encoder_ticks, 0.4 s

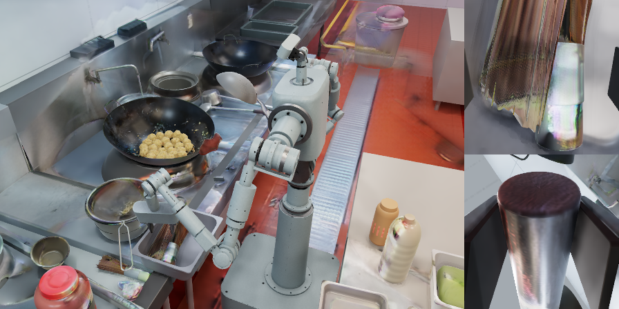R joints 98 -54 -148 -77 -75 102 -79, 278 -629 128, 66 -70 28, 73 51 -45, 33. L joints -102 -65 86 -122 -49 116 50, 407 470 221, 10 -31 -94, -95 -30 0, 75. Camera -288 1453 1381, 31 -77 -56, -93 -37 0
3160,1428,359,1176,1190,3209,1150,33,882,1305,3029,658,1492,3368,2618,75

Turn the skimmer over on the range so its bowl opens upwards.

3125,1470,332,1157,1077,3159,1483,0,986,1290,2816,646,1512,3324,2560,73
